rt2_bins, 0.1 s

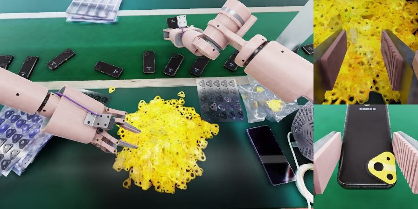R 723 -211 71, 84 9 -53, 13 -99 5, 46. L 294 -67 106, -12 -63 -77, -98 21 -2, 32. Camera 195 -128 497, 44 0 -90, -3 -100 -1

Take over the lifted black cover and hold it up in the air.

0 110 142 129 123 127 153 150 128 128 128 128 128 128 151
